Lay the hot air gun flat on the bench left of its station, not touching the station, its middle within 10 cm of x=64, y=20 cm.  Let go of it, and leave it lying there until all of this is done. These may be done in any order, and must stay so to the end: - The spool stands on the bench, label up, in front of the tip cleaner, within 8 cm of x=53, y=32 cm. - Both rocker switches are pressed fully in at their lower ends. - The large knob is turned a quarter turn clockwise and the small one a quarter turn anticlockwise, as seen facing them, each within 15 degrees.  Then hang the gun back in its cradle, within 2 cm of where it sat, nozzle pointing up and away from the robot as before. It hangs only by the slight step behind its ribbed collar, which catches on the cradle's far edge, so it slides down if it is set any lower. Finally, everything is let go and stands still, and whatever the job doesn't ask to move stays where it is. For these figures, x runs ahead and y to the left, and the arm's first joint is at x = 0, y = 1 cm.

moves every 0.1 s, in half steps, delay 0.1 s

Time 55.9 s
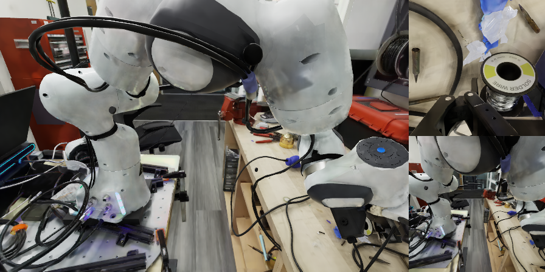C526 R623615344551583523508469595061e503494324

R496498499
R496498499
R496498499
R496498499500500500460
R496498499500500500460
R496498499500500500460
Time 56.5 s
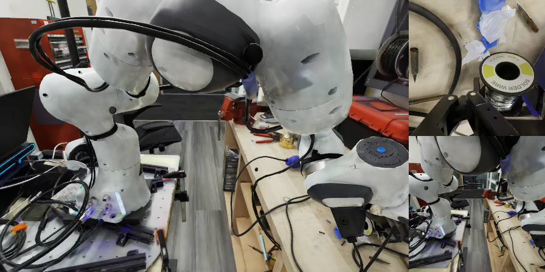C526 R623615344551583523508469595056e503494324

R496498499500500500460
R496498499500500500461
R496498499500500500461
R496498499500500500461
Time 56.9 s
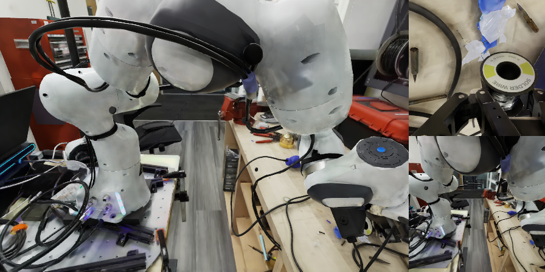C526 R623615344551583523508469595040e503494324

R496498499
R496498499
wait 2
R494468499
R491436496
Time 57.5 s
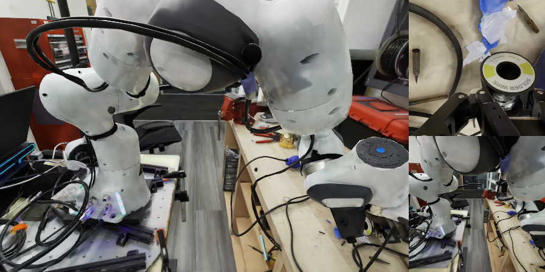C526 R622615344551583523508468594040e502493324

R476410498499500504490
R460394499501502506490
R432410505503504515490
R410428512506506520490
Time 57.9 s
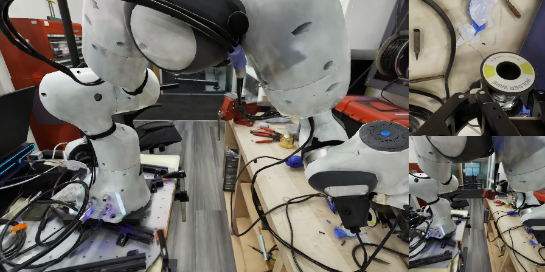C526 R621604344552582524509467594040e497487324

R397444515508508522490
R418462513507508518490
R420466515507508518490
R419464517509510518490
